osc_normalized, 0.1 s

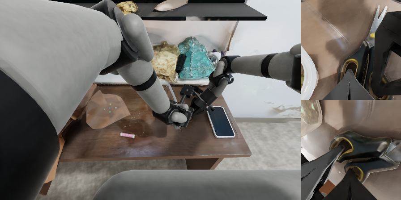R 459 -115 22, -27 61 -75, 3 -77 -64, 0. L 485 -87 17, 62 -37 -69, -52 -85 -2, 0. Base. Camera 62 58 527, 69 -1 -72, 0 -100 1

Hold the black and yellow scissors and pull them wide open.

[0.005, 0.003, 0.005, 0.000, 0.000, 0.000, 1.00, 0.000, 0.000, -0.004, 0.000, 0.000, 0.000, 1.00, 0.000, 0.000, 0.000]
